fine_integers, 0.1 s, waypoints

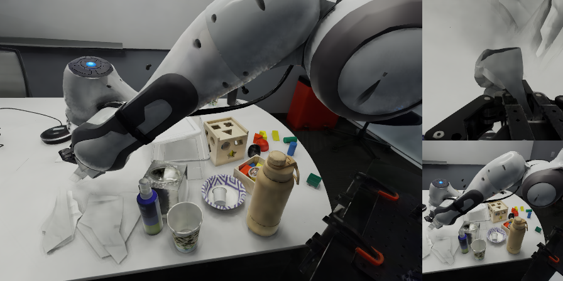R 794 391 139, 46 12 -88, -9 99 10, 14. Camera 231 451 530, 57 -60 -56, -70 -71 4
79398,39110,13938,-827,26508,1555,1440

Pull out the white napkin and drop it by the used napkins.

79387,39021,14006,-808,26553,1364,34
